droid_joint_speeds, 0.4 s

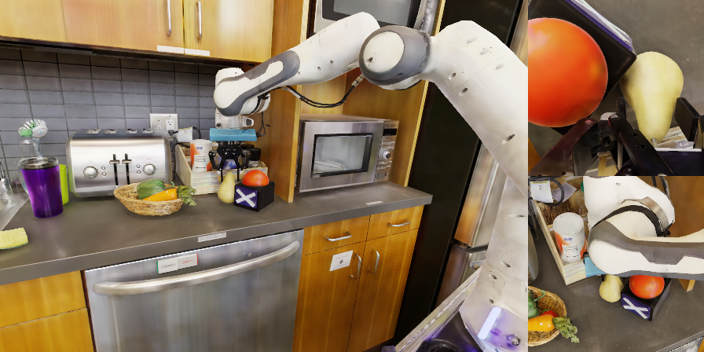R joints 12 44 2 -71 -4 115 47, 727 176 83, 1 -4 -100, 53 85 -3, 50. Camera -50 658 367, 74 -60 -29, -62 -79 5

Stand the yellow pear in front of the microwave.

[0.00, -0.01, -0.01, -0.01, 0.00, 0.02, 0.01, 1.00]
